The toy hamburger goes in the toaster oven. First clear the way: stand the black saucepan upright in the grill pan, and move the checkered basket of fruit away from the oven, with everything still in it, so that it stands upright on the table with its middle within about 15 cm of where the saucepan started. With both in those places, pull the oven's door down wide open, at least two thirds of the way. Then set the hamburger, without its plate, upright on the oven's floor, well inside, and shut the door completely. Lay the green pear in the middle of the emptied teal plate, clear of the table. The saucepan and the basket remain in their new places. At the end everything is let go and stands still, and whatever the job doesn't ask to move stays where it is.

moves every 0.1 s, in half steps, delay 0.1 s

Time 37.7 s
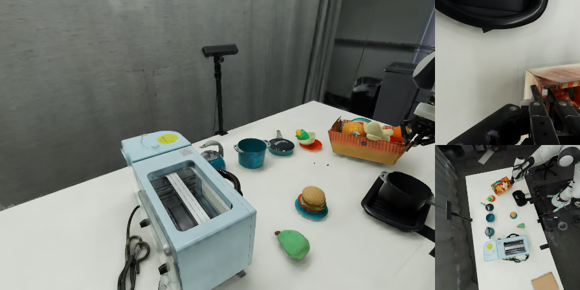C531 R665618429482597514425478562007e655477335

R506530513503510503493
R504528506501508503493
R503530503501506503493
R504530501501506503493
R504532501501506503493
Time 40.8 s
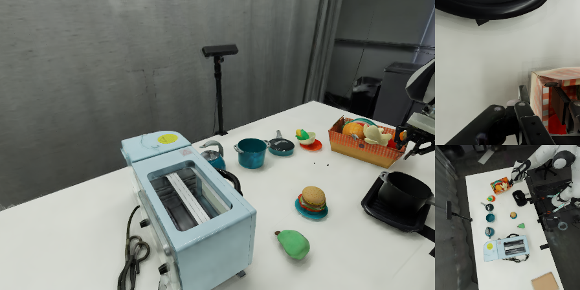C531 R666627432482597517429476566030e656483340

R510442480
R514420475
R513406471
R485418456499492504500
R455436444498488506500
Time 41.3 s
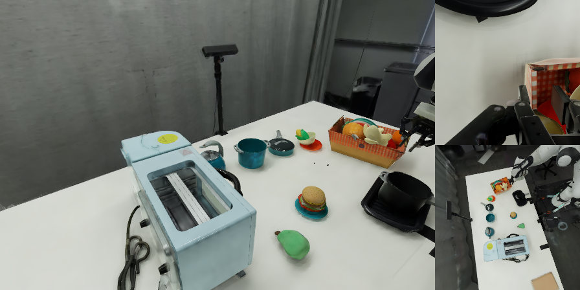C531 R667616431481597517429474565030e656477336

R456464447498488506500
R442474445497484507500
R433478446498482510500
R425474445499478513500
R443478459500484511500
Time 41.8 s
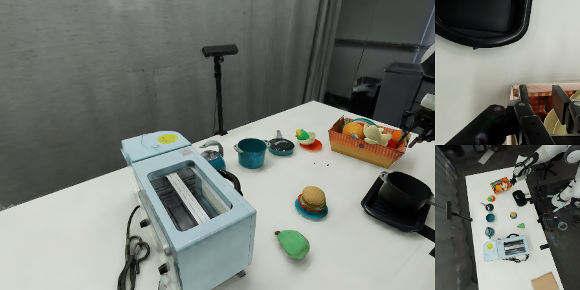C531 R657609424475596514424471558030e655470328

R441476458502484511500
R437474458501482513500
R426472454501480515500
R444478463502484511500
R441478464502484511500
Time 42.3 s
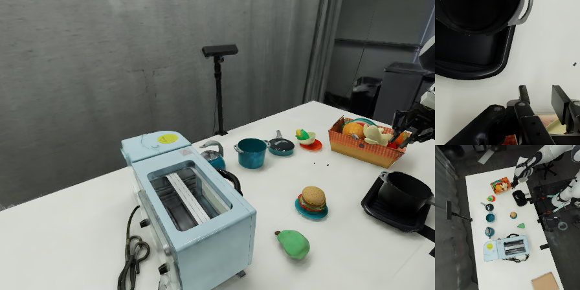C531 R644605417466593511419465548030e654466324

R435478464501482513500
R424476459502478516500
R443482469501484513500
R441482470501484513505
R434482470501482515505
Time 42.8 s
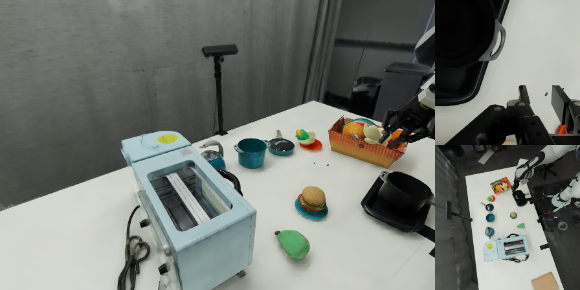C531 R630601411458591507417459537030e653463320

R422482468502478516500
R441484475501484513500
R439486476501484513500
R434486476501482513500
R420484473502480516500
